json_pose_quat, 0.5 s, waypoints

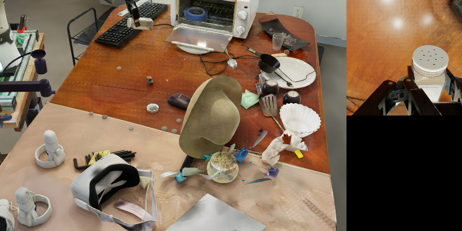R 504 238 141, 20 -8 -98, -25 96 -13, 42. Camera 560 -1400 1009, 5 76 -65, 100 -6 0
{"arm": {"position": [0.504, 0.238, 0.141], "rotation": [0.095, -0.131, 0.985, -0.052], "gripper": 0.042}}

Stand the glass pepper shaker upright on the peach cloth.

{"arm": {"position": [0.478, 0.152, 0.150], "rotation": [-0.004, -0.171, 0.981, -0.092], "gripper": 0.003}}
